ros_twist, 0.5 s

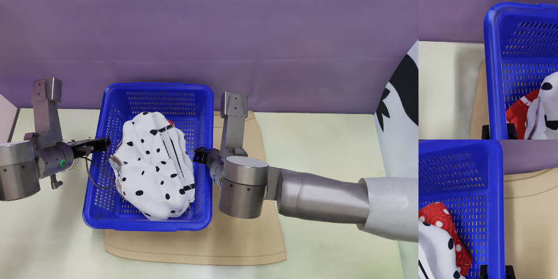R 412 69 138, 51 31 -80, 14 -95 -28, 18. L 395 315 137, 58 -15 -80, 14 -95 28, 18. Camera 131 18 831, 41 7 -91, 17 -99 0

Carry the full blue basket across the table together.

right_twist: {linear: {x: 0.024, y: -0.122, z: 0.000}, angular: {x: -0.07, y: -0.02, z: 0.01}}
right_gripper: {position: 0.000}
left_twist: {linear: {x: 0.023, y: -0.122, z: -0.001}, angular: {x: -0.03, y: 0.00, z: 0.00}}
left_gripper: {position: 0.000}
